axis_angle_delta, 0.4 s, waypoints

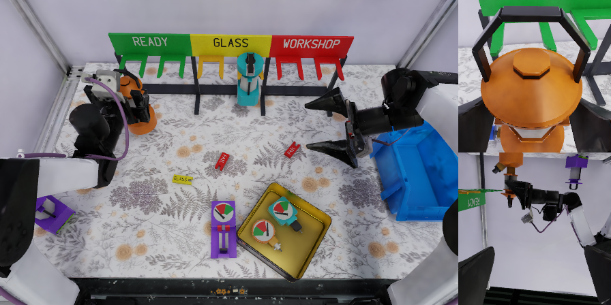R 366 -173 213, 9 83 -55, -100 5 -7, 98. L 506 264 150, 99 -11 -3, -11 -99 0, 76. Camera 14 7 708, 50 0 -87, 1 -100 1

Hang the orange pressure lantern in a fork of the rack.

right position: 0.0 -0.1 0.1; gripper: 9.9
left position: 0.9 0.3 0.3; rotation: 0.58 -0.39 -0.72 1.5; gripper: 3.5
